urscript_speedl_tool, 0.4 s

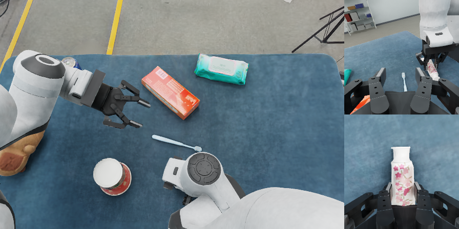R 69 833 91, 0 100 0, 33 0 94, 35. L -84 645 271, 89 38 -27, -35 16 -92, 52. Camera 859, 1 92 39, 100 -1 0

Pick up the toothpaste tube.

speedl(in_tool([0.000, 0.000, -0.001, 0.00, 0.00, 0.00]), a=5) # right
rq_move(94) # right
speedl(in_tool([0.000, 0.000, 0.000, 0.00, 0.00, 0.00]), a=5) # left
rq_move(98) # left
